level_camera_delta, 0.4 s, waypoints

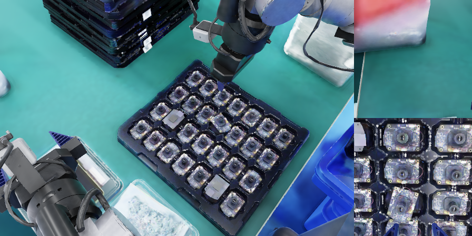R 114 558 427, -16 98 9, 64 3 77, 30. L -288 508 230, -64 28 72, 75 1 67, 103. Camera 701, 0 86 51, 100 0 0

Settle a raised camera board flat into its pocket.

R506515484489503482499
